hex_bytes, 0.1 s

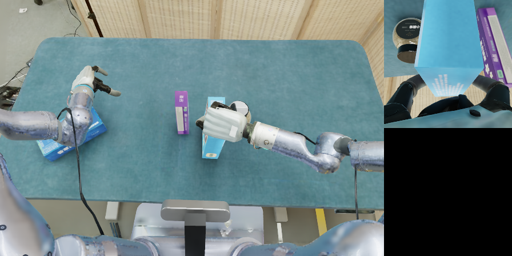R 62 668 376, -3 76 65, -100 -7 3, 48, tips 4 95 116, -9 136 136, -17 81 89, -32 82 77, -48 76 69. L -283 719 539, 70 57 43, -56 6 83, 90, tips 15 75 134, 26 155 141, 39 79 103, 47 79 80, 66 76 77. Camera 849, -1 89 46, 100 1 0

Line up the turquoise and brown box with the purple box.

7438118437E67D07ECFFF800800800800800800800800800800800800800800800800800800800800800129800800800800800800800800800800800800800800800
